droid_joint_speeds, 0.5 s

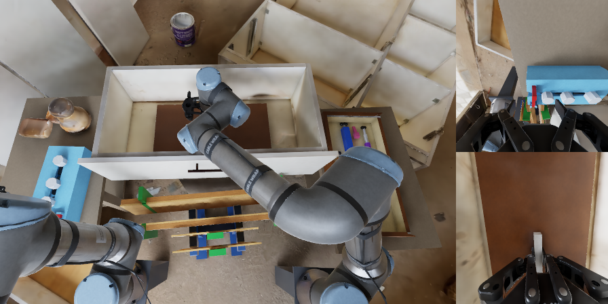R joints -45 -126 -75 -69 90 -49, 602 68 605, 0 -1 -100, 100 7 0, 17. L joints -9 -94 -104 -102 85 -9, 212 675 695, 1 -50 -87, 100 2 0, 87. Camera 148 6 1476, 37 -1 -93, 4 -100 2

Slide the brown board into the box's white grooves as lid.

[0.00, 0.02, 0.25, -0.27, 0.00, 0.00, 1.00, 0.00, 0.00, 0.00, 0.00, 0.00, 0.00, 0.00]
